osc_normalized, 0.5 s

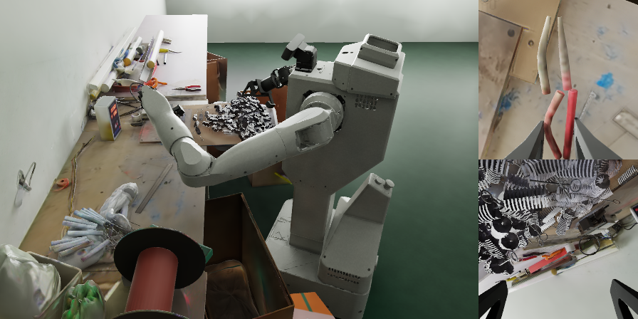R 398 -218 158, 81 1 -58, 28 87 40, 90. L 627 160 96, -16 -25 -95, -71 70 -7, 26. Camera -223 1478 1021, 30 -77 -56, -93 -37 0

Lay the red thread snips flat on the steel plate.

[0.000, 0.000, 0.000, 0.000, 0.000, 0.000, -0.99, 0.368, -0.270, -0.035, 0.099, -0.034, -0.368, 0.80]
